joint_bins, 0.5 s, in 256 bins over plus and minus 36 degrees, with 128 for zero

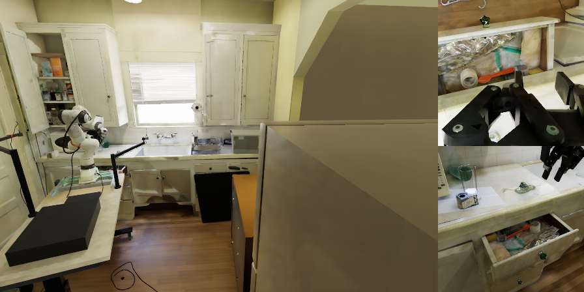R joints -5 -42 -11 -164 10 128 4, 333 -35 396, 14 24 -96, 38 88 28, 40. Camera -2189 -565 1070, 90 -33 -30, -35 -94 0

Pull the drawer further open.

127 174 127 122 159 173 163 121
